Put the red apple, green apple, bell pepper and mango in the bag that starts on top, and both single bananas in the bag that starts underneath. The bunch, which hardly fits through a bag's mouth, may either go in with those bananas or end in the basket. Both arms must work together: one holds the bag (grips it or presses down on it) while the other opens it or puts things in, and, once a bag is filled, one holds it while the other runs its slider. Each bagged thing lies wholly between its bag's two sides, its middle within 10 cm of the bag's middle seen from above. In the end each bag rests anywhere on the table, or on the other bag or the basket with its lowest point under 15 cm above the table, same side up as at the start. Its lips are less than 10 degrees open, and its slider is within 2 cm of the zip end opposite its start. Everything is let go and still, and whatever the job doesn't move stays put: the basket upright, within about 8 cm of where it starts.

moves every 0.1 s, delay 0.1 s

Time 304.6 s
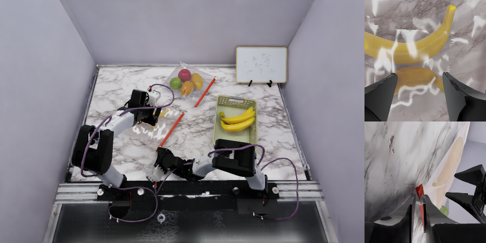C561 R473735337427548548460412527013 L464727382530578555587501452066

R492500489499496499500 L494509493495499502500
R492499489499496499500 L494509493495499502500
R492499489499496499500 L494509493495499502500
R493499489499496499500 L494509493495499502500
R493499490499496499500 L494509493495499502500
R494499491500496499500 L494509493495499502500
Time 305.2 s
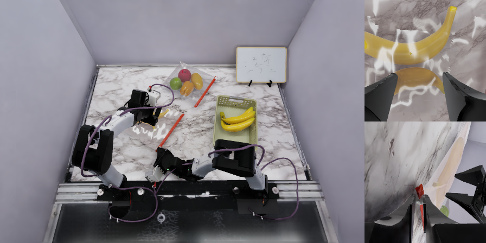C561 R472735337427549548459413527013 L464727382530578555587501452066

R495499492500496500500 L494509493495499502500
R496499494500497500500 L494509493495499502500
R497500495 L494509493495499502500
R498500496 L494509493495499502500
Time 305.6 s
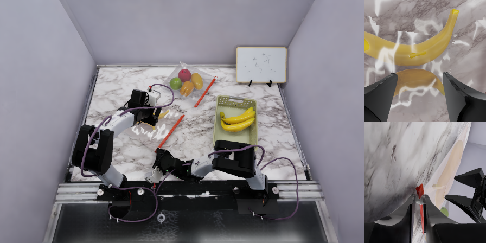C561 R471735335427549547459413527013 L464727382530578555587501451066

R498500497 L494509493495499502500
R499500498 L494509493495499502500
L494508493496499502500
L494509493496499502500
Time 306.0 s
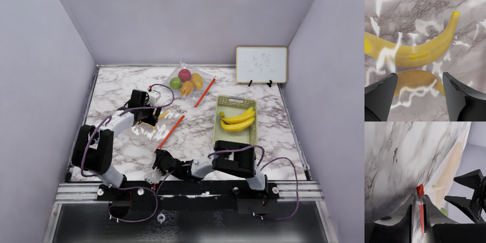C561 R471735335426549546458413526013 L464727382530578555587501451066

L494509493495499502500
L494509493495499502500
L494508493496499502500
R501500502 L494508493495499502500
